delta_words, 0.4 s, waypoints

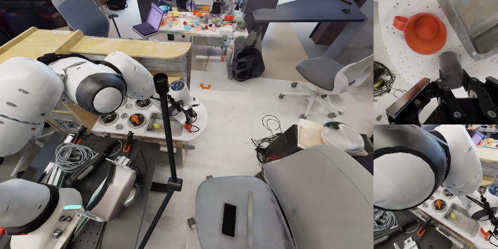R 26 783 609, 19 96 21, -74 0 67, 33. Camera 834, 0 82 57, 100 -1 0

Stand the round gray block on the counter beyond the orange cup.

R down 1 near 2 tipaway 0 open 40
